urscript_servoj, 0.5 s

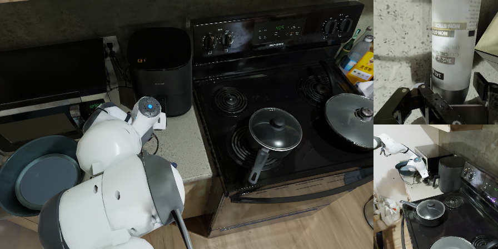R joints 12 42 -9 -100 56 159 12, 740 51 32, 39 23 -89, 71 55 45, 63. Camera 139 -34 887, 56 -13 -82, -23 -97 0
servoj([0.2178, 0.7403, -0.1576, -1.7425, 0.9701, 2.7787, 0.2047])
rq_move(72)

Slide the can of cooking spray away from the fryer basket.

servoj([0.2277, 0.7449, -0.1732, -1.7370, 0.9364, 2.7509, 0.2395])
rq_move(217)
